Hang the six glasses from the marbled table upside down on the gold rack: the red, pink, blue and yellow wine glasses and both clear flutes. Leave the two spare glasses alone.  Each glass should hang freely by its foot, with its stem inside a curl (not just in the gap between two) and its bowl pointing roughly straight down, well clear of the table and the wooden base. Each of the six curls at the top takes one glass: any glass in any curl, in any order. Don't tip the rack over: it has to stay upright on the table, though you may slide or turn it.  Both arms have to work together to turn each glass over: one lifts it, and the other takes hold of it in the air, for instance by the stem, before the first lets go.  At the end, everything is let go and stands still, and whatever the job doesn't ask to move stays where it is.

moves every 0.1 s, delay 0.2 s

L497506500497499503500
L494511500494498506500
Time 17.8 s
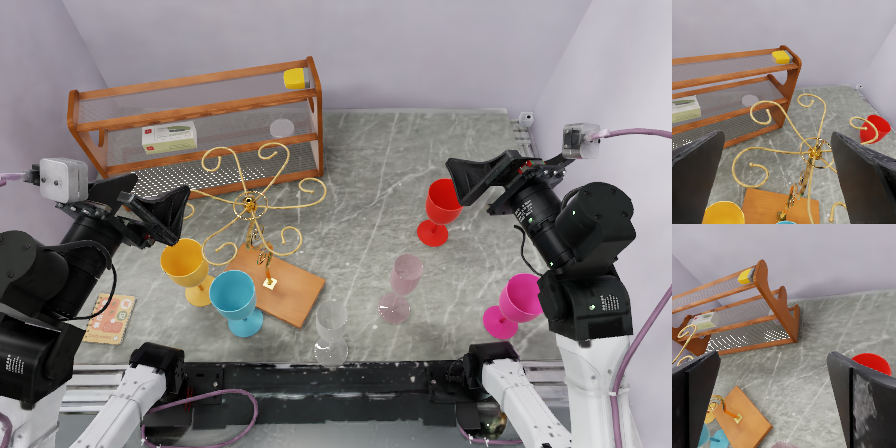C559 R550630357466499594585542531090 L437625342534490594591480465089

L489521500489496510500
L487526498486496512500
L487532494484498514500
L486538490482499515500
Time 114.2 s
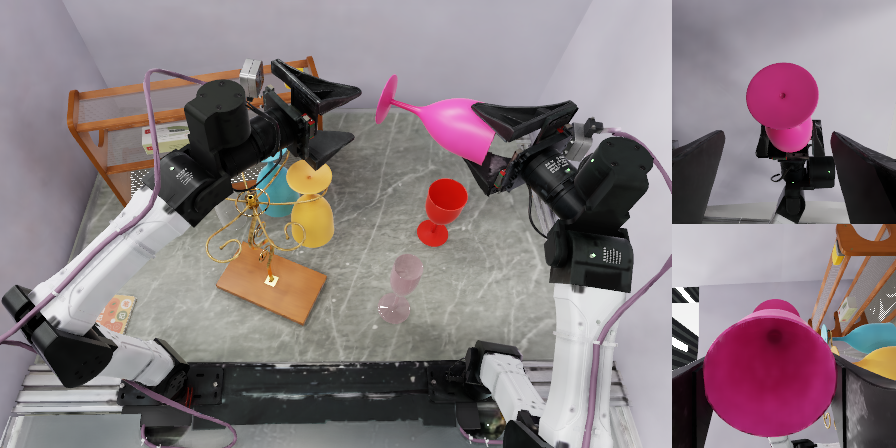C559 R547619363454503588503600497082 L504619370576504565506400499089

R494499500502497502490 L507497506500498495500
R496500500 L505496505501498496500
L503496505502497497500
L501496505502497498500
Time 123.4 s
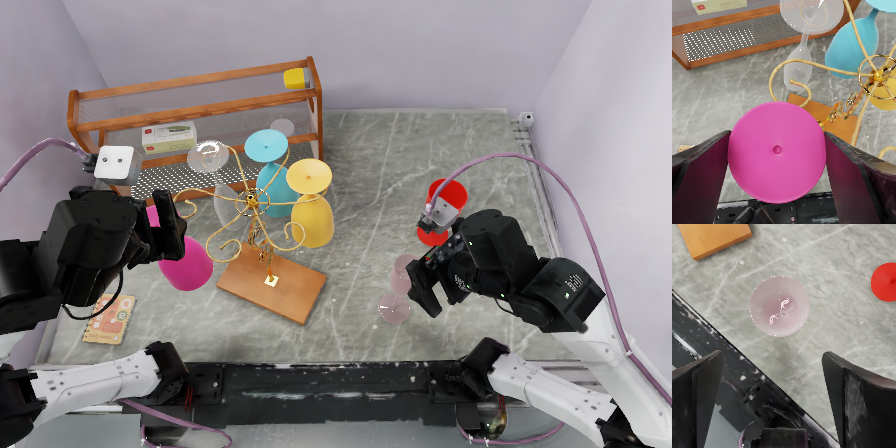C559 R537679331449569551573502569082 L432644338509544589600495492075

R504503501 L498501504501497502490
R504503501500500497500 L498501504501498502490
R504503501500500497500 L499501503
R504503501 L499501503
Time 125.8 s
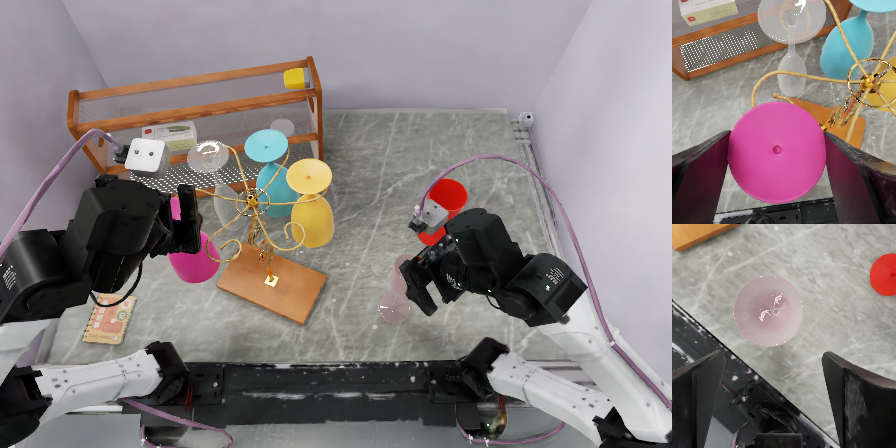C559 R537684333453573550573500568082 L438645343512546588599502486075

R489503510502501503500 L523490511501508499490
R489502509502501504500 L521488512501507499490
R488502509502500504500 L518487515501505498490
R489502509502501504500 L515487517501504497490
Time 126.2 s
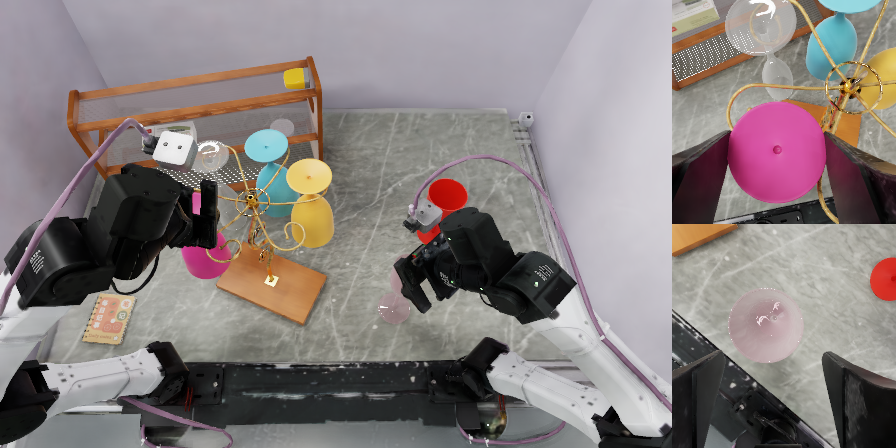C559 R536687335454573550573500568082 L444646346516548586598505479075

R488502508501500504500 L511488519500502497490
R488502507501500504500 L508488519500501497490
R488502507501500504500 L503486518501499496490
R488502507502500504500 L499487518501498495490
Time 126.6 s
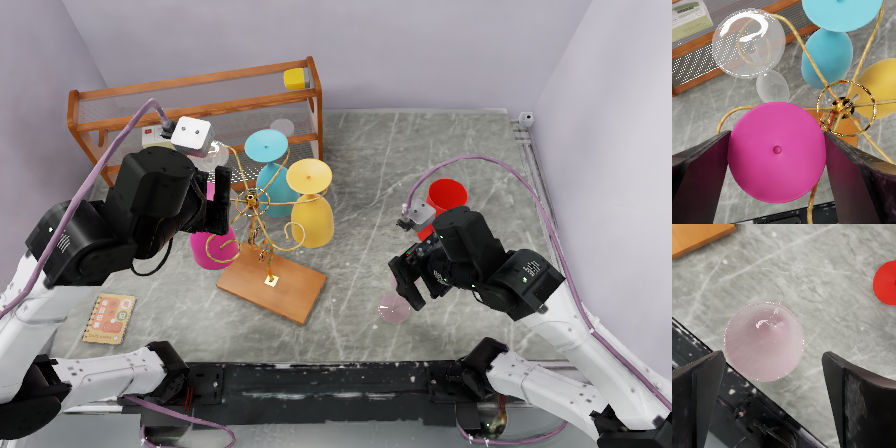C559 R534690337454573550574500568082 L448646353515551584598506479075

R488502507502500503500 L493488515502496494490
R489502507502500503500 L489485513502495493490
R489501507502500503500 L488485509503494493490
R489502506501500503500 L487487507503494493490
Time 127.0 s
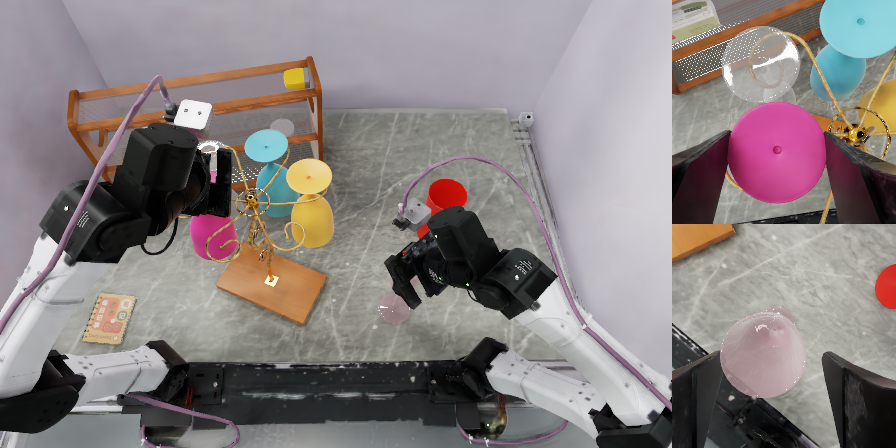C559 R533691338454573550574500568082 L446647358510554584599505485075

R490501506502500504500 L484491502502493493490
R490501506502500504500 L482494499501492493490
R490500505502500503500 L481496493502492494490
R490499505501500503500 L482498488502493495490
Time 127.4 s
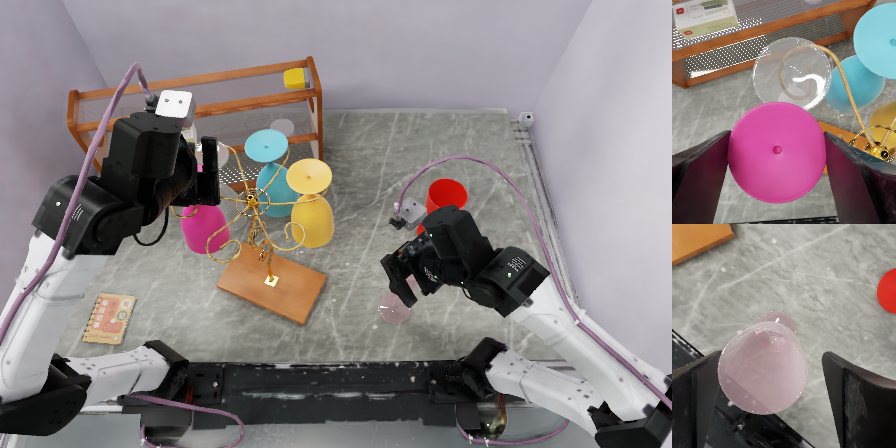C559 R532693339454573550574500567082 L440646361504554584600502494075

R491496504502499503500 L486499482502495497490
R493493503503498503500 L490499479502497497490
R494492502503498503500 L499500478501500498490
R494493502503498503500 L505502478500503499490
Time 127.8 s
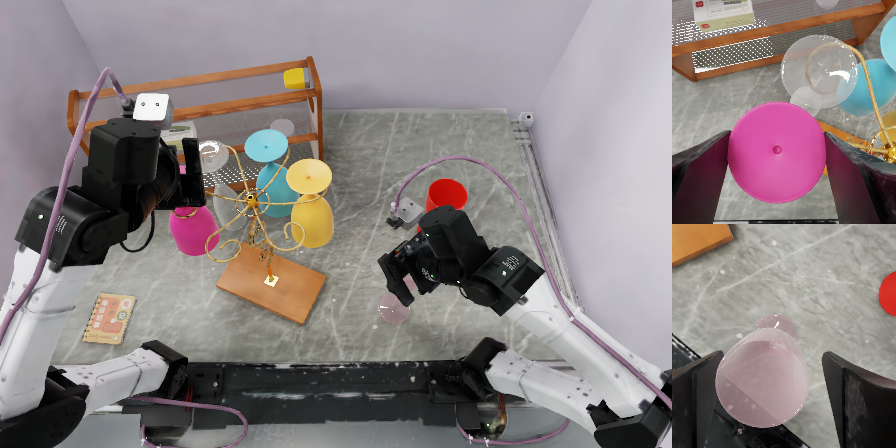C559 R531694340454573550574500568082 L434645359501551586600500499075

R494493502503499503500 L512504484500506499490
R494493502503499503500 L514508491500506499490
R494493502503499503500 L509513496500503499490
R494493502503499503500 L507512499
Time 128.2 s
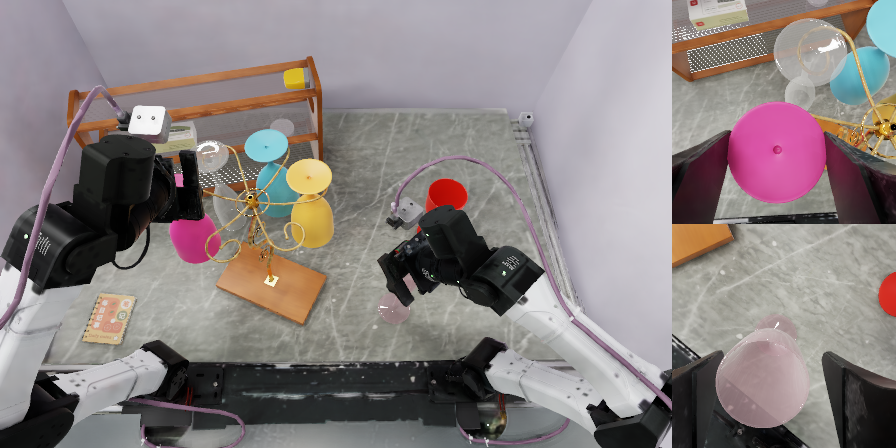C559 R531694340454573550574500567082 L436645353505550586600499494075

R495493502503499503500 L504507500502500497490
R496494501502499502500 L503500501503500496490
R498496501 L503499501504500497490
R499498500 L502500501503499497490
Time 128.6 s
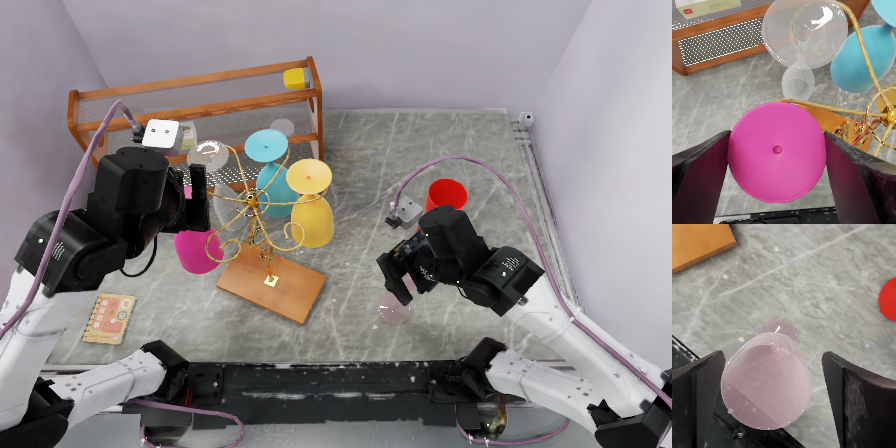C559 R530693340453572551573500568082 L437651353506552585600501492075

L501504501503499498490
L500504501503499499490
L500501501503499499490
hold
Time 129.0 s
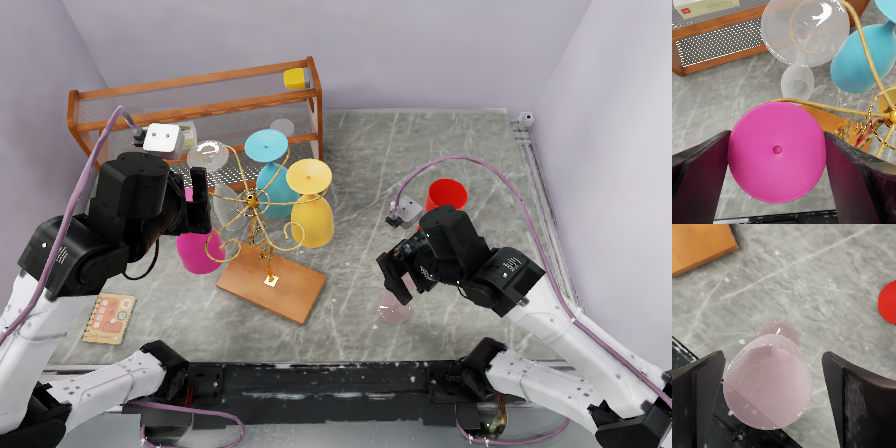C559 R529693341452571551573500568082 L437652353507550586600500492075

hold
hold
hold
hold
hold
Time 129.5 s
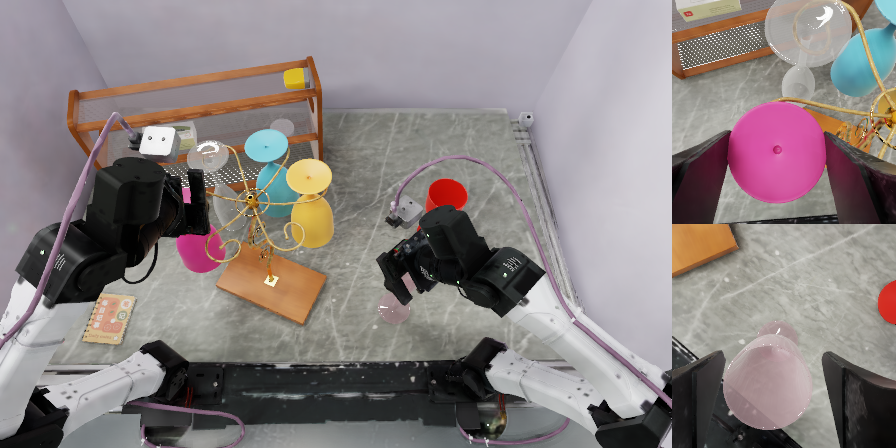C559 R529693341452571551573500568082 L437652353506549587600500493075

hold
hold
hold
hold
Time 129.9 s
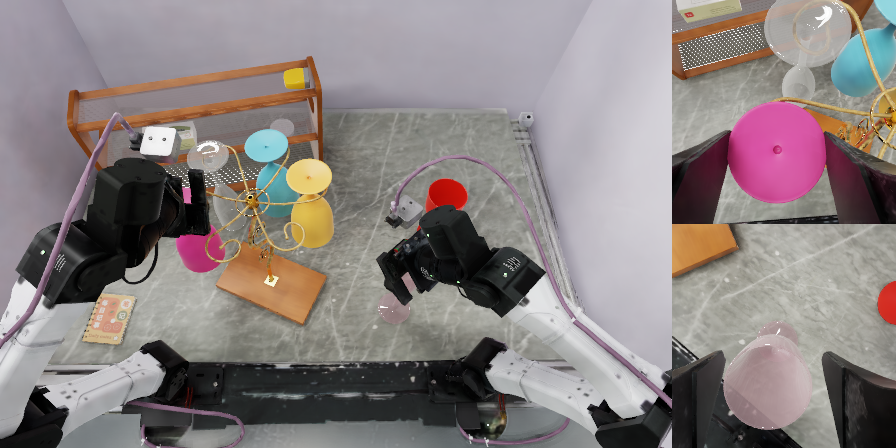C559 R529692341452571552573500568082 L437652353506549587600500493075

hold
hold
R500500500500500500470 L501500501500500499515
R500500500500500500470 L501500501500500499515
R500500500500500500464 L501500501500500499514
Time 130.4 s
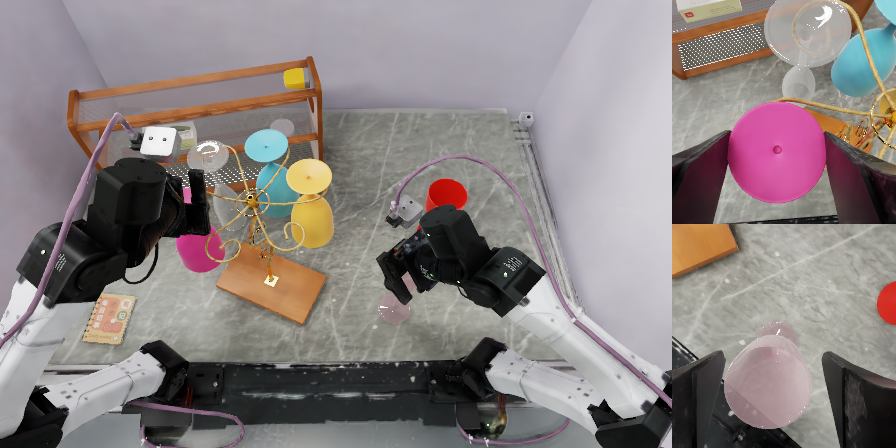C559 R529692341452571552573500568075 L437652353506549587600500493075

R500500500500500500485 L500502500
R501486500499500500486 L500494499
R501472499499501501486 L501486498498500499500
R504457501498505506486 L503477498498501497500
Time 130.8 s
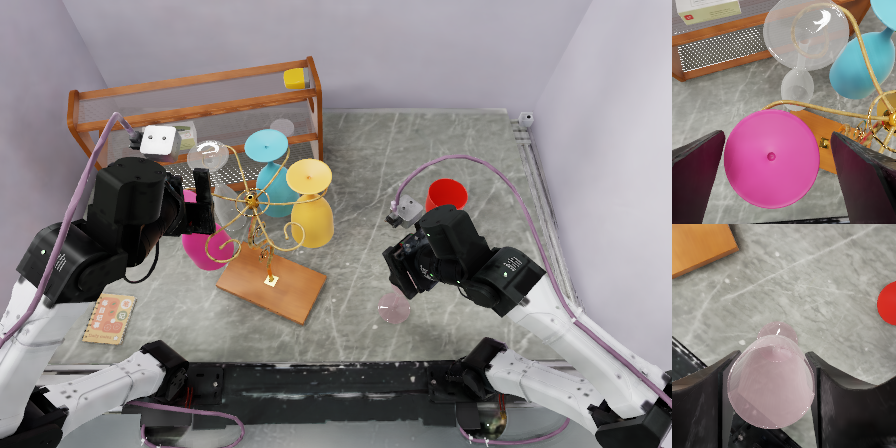C559 R530692341452571551573500568053 L437652353506548587600500493089

R506451502497508511490 L505470497498502496500
R511457502495513516490 L510471496498503491500
R513464502493515519490 L515473496498503488500
R511469502494515522490 L522474498498504483500
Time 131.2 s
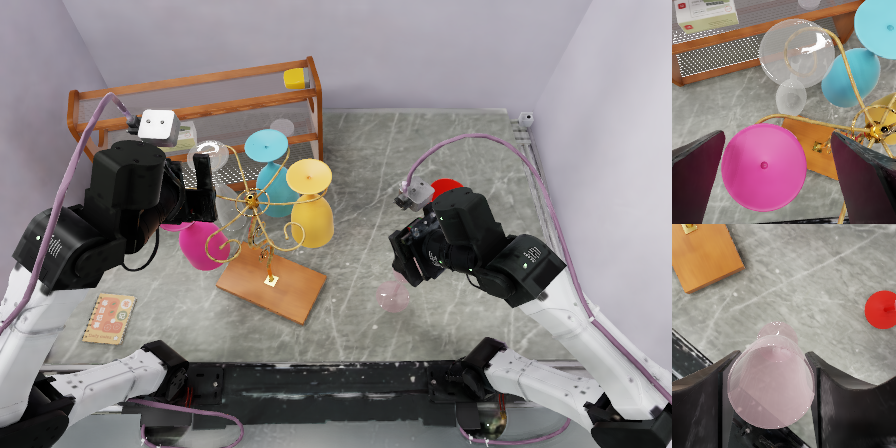C559 R531676343449565556577505564053 L440644355508547588600496493089

R509468503495514524490 L527474500499505479500
R507466504497514525490 L532475500499506476500
R506464505497513526490 L535475500499506475500
R505465506498513526490 L538473502499506474500
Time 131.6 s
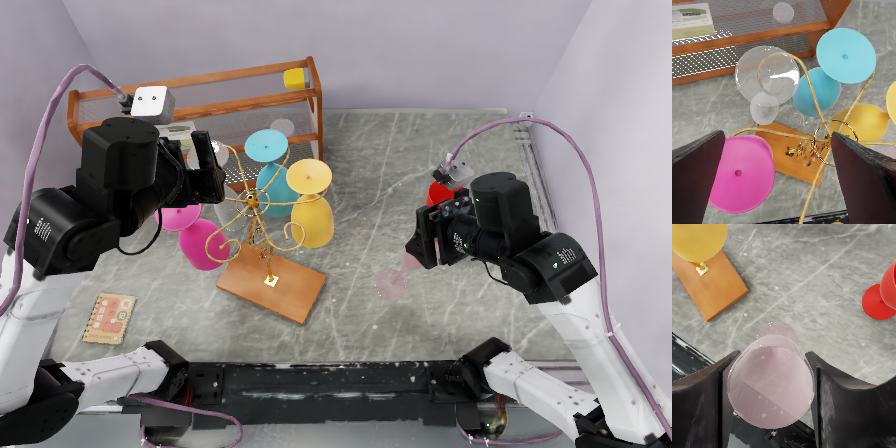C559 R535668345449559562584520550053 L445638357516546587598482491089

R505465506498513526490 L539470502500507472500
R504466507499512526490 L539472502499507472500
R504465508499512526490 L539475502499507473500
R505466509500512526490 L539477503498506473500
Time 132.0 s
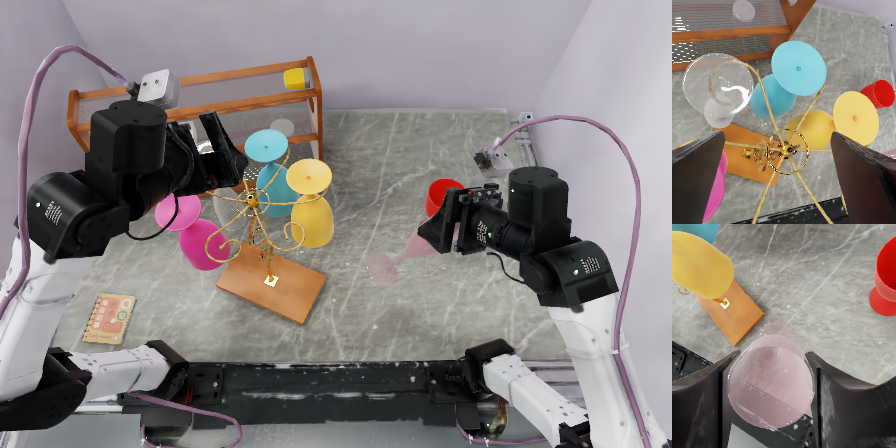C559 R540661347449551570586539534053 L455634359528544585592462490089

R505466510500512526490 L539478503498506473500
R506465510501512526490 L539478503498506473500
R506464510502512526490 L539480504497507473500
R507463511502511526490 L539481504496507474500
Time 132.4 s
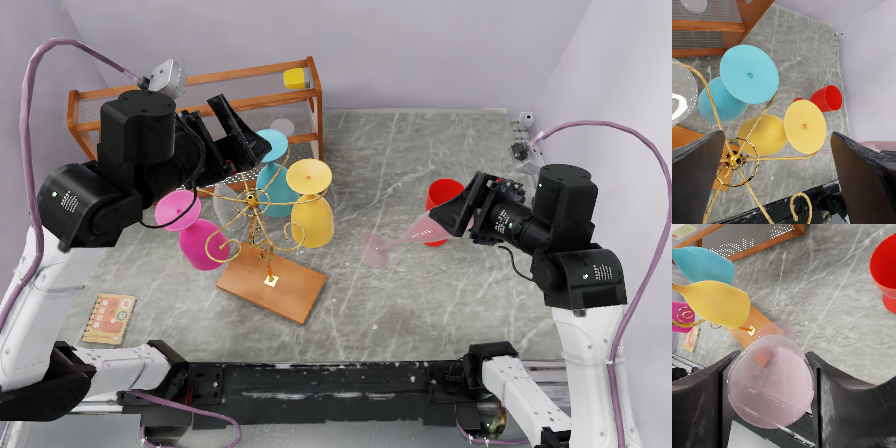C559 R544654350452543577580557519053 L465630361540539583580442489089

R508463511502511526490 L539481505496507474500
R508462511503511527490 L539481504496507474500
R508460511504510528490 L540481503496508473500
R508459510504510528490 L540480504496508473500
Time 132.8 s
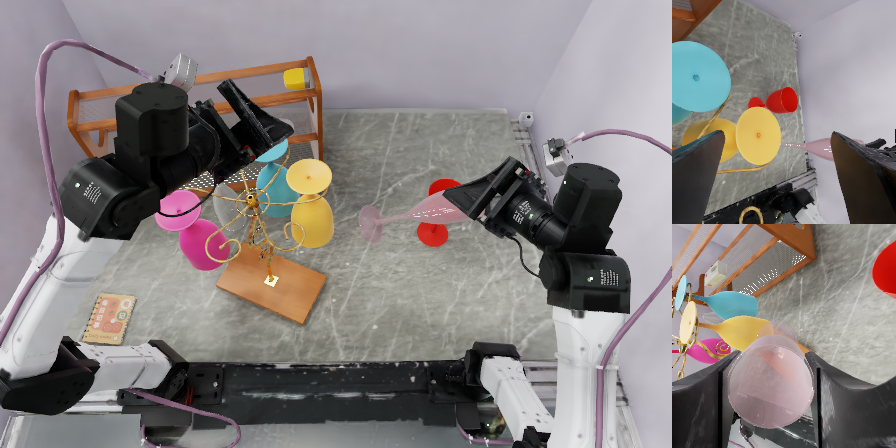C559 R549646353458532585566575504053 L476627365551532580563423490089

R510459510504509528490 L540479504496509473500
R510459509504509528490 L540478504496509473500
R510457508505508529490 L539478503496509473500
R510456507506508529490 L539478503496509473500
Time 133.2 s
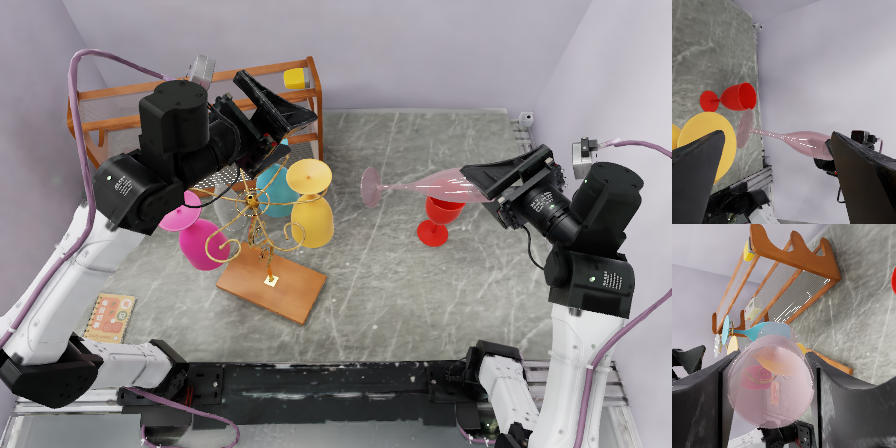C559 R553639356463523590549587498053 L485625367560524577546411493089

R509458506506506528490 L537478502497509474500
R506466504505504521490 L528480500498507480500
R504470503505502519490 L524481499499507482500
R503473502504501517490 L520481498500506484500
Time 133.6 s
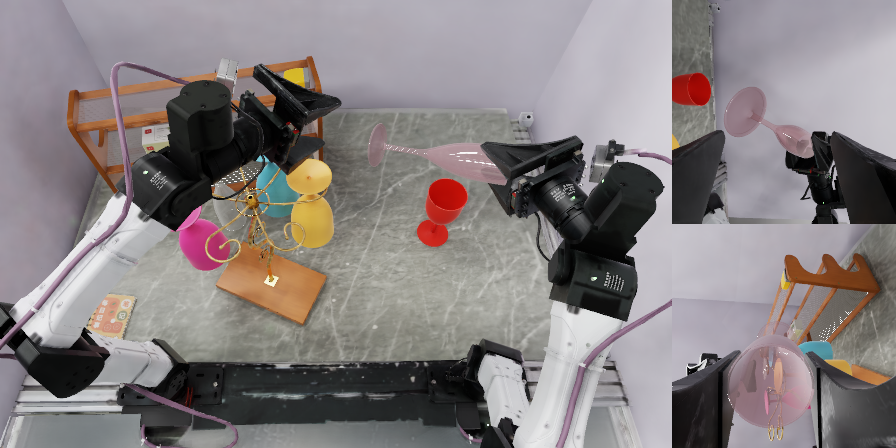C559 R557629359468513594525597495053 L496623370567515573525403497089

R503474502504501516490 L518484497500506486500
R503477502504501513490 L517488497500506489500
R498480499504499510490 L514490497500506491500
R495483498504497507490 L512491496500505492500
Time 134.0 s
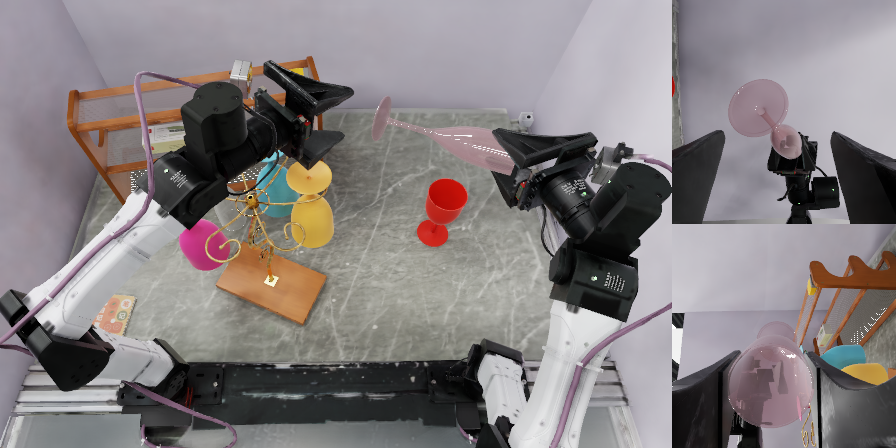C559 R558623360470506595508600496053 L502621372571506571510400499089

R492485497504496505490 L511492495500505493500
R490486497504495504490 L511493495500505494500
R489487496504495504490 L510494495500505494500
R492488497504496503490 L508495496501505496500
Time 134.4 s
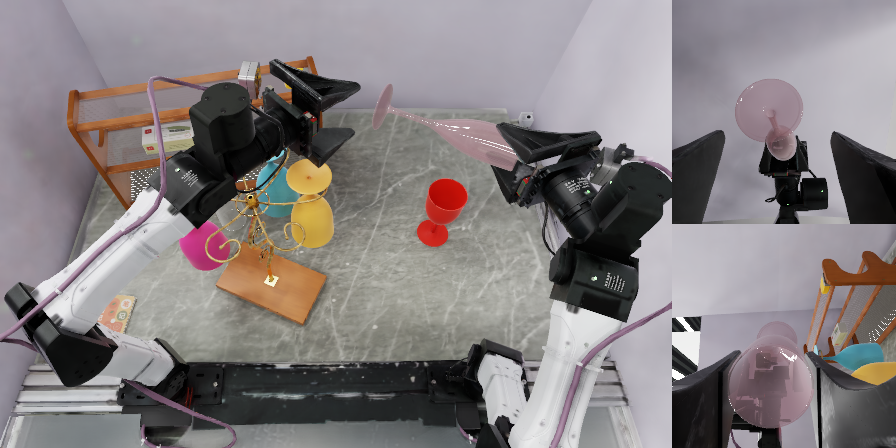C559 R557622360469504595503600496053 L504619372572503570504400500089

R495489498504498502490 L506496495501504498500
R498491499504499501490 L505495494502504499500
R498491499504499500490 L504495493502504499500
R499491499504499500490 L503495493502504499500
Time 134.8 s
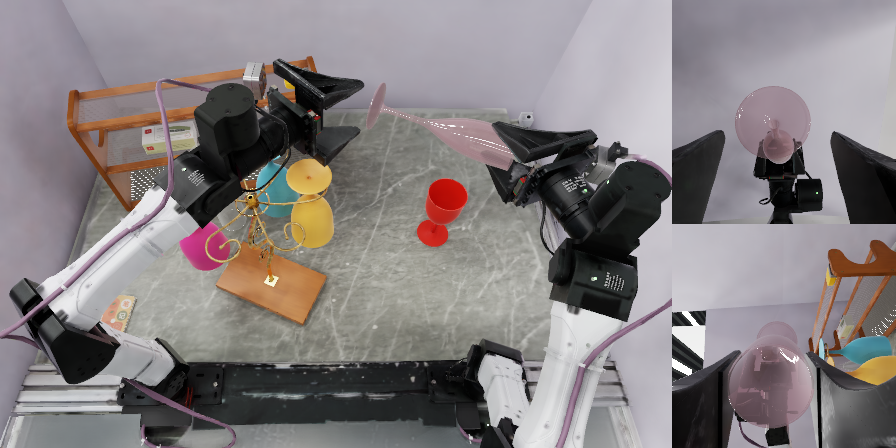C559 R555621359466504594500600496053 L506619373572501569501400501089

R500492500503499500490 L503495493502504499500
R499492499503499500490 L503496494501503499500
R499494499 L502497495
R499496499 L501498497
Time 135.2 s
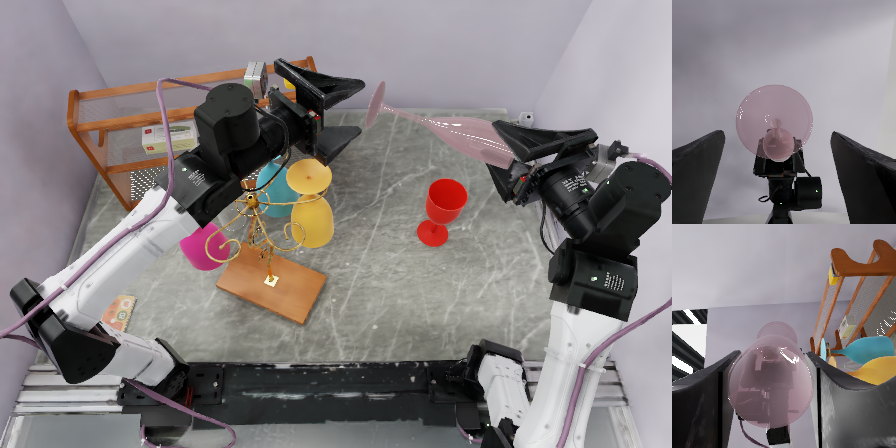C559 R555620359466502594500600498053 L506619372574500568500400500089

R500499499
hold
hold
hold
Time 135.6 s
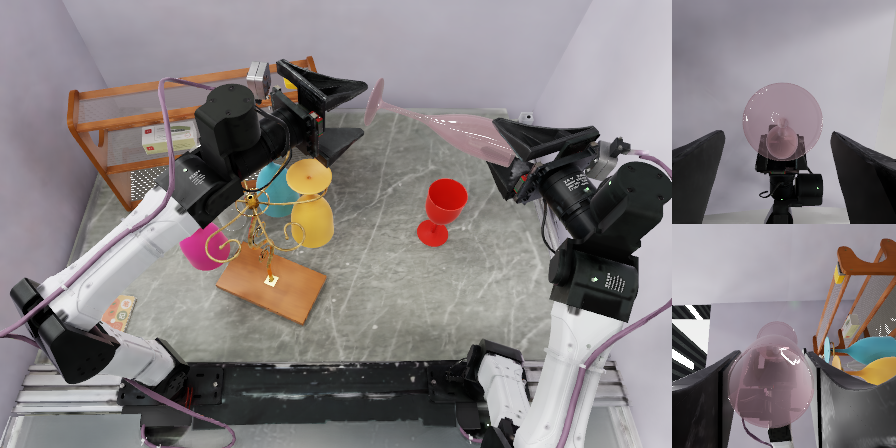C559 R555618359464500593501600500053 L507618371575500566500400500089

hold
hold
hold
R501502501
R501502501
R501502501
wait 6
R497502499501499498490
R493502498501497497490
R490502498502496496490
R490503498501495496490
R489503498501495497490
R490502498501495497490
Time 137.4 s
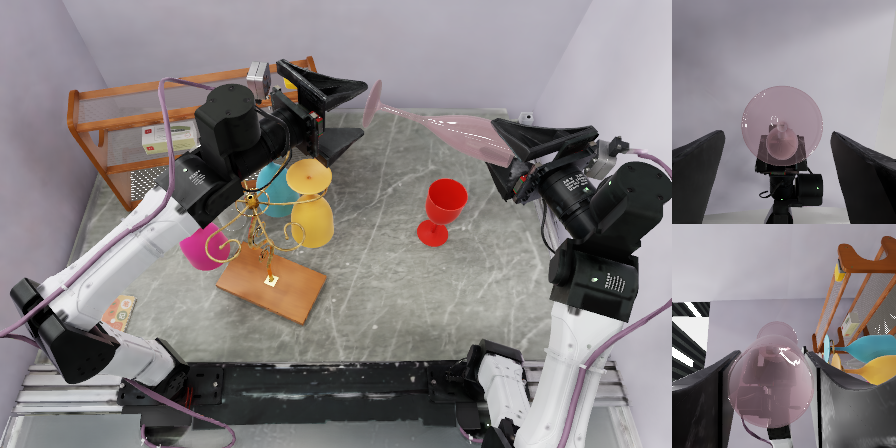C559 R553618358462500593502600501053 L507618371575500566500400500089

R491502498501495498490
R493502500501496498490
R495502500500497499490
R495501499500498501490
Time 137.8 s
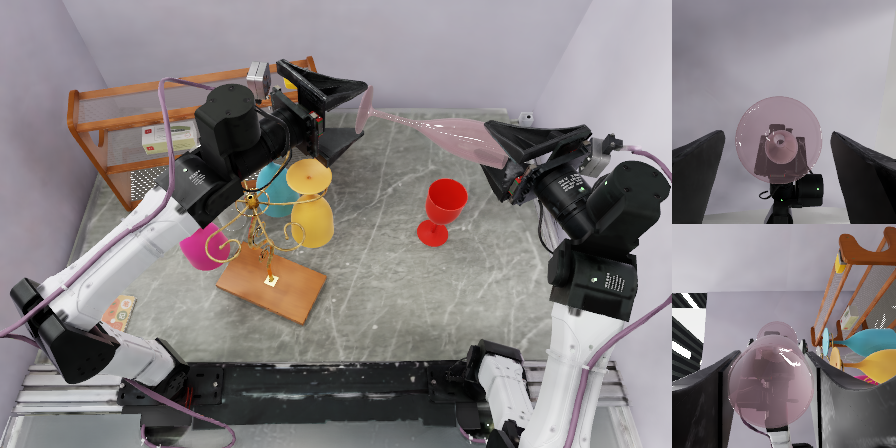C559 R552618358460500591502600501053 L507618371575500566500400500089

R495501499 L499499500500500500495
R496502499 L499500500500500500495
R497502501 L500500500500500500488
R498502501 L499500500500500500492
R498502502 L500500500500500500474
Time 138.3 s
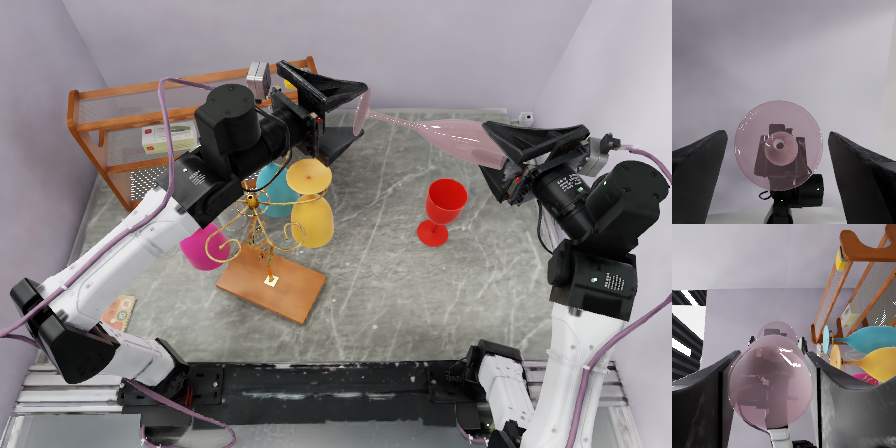C559 R551618357459500591502600501053 L507618371575500566500400500084

R498502501 L500500500500500500479
R498502501 L500500500500500500484
R499502501 L500500500500500500487
R499502501 L500500500500500500487
